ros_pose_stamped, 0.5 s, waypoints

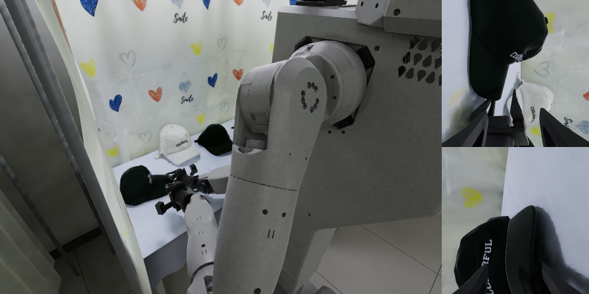R 609 187 48, 89 41 -22, -17 -15 -97, 48. L 466 252 117, 95 9 -30, 30 1 95, 48. Base. Camera -228 519 826, 65 -51 -56, -61 -79 0
right_pose: {position: {x: 0.6090, y: 0.1867, z: 0.0478}, orientation: {x: -0.672, y: 0.398, z: -0.354, w: 0.514}}
right_gripper: {position: 0.0478}
left_pose: {position: {x: 0.4659, y: 0.2525, z: 0.1173}, orientation: {x: 0.548, y: 0.593, z: 0.439, w: 0.395}}
left_gripper: {position: 0.0479}
base: {forward: 0.0000, left: 0.0000, turn_left: 0.000}

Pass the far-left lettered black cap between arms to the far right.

right_pose: {position: {x: 0.6021, y: 0.1741, z: 0.0501}, orientation: {x: -0.690, y: 0.442, z: -0.311, w: 0.481}}
right_gripper: {position: 0.0486}
left_pose: {position: {x: 0.4660, y: 0.2526, z: 0.1176}, orientation: {x: 0.548, y: 0.592, z: 0.439, w: 0.395}}
left_gripper: {position: 0.0493}
